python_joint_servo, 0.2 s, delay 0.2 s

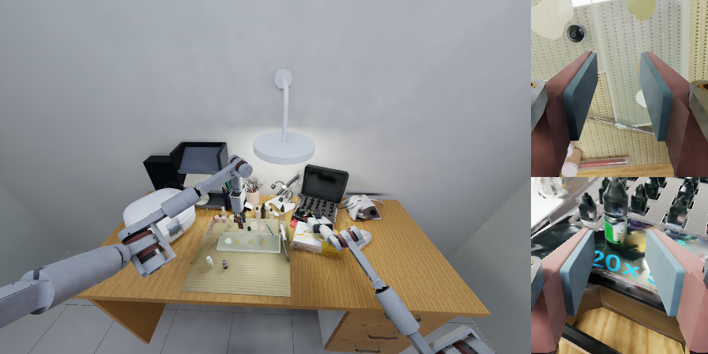R joints 122 -79 -115 -83 -3 51 28, 754 -225 58, 88 2 -47, 3 -100 1, 34. L joints -143 -97 144 -67 -38 103 49, 657 106 107, 0 0 -100, -98 22 0, 28. Torso joints 515. Base. Camera 110 0 734, 82 0 -57, -1 -100 -1
right.servo_j([2.129, -1.387, -2.009, -1.448, -0.059, 0.892, 0.481])
right.gripper.move(0.034)
left.servo_j([-2.489, -1.685, 2.519, -1.161, -0.671, 1.806, 0.849])
left.gripper.move(0.028)
torso.move(0.515)
base.move(0.000, 0.000, 0.000)

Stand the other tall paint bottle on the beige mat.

right.servo_j([2.141, -1.392, -2.012, -1.419, -0.059, 0.875, 0.483])
right.gripper.move(0.033)
left.gripper.move(0.029)
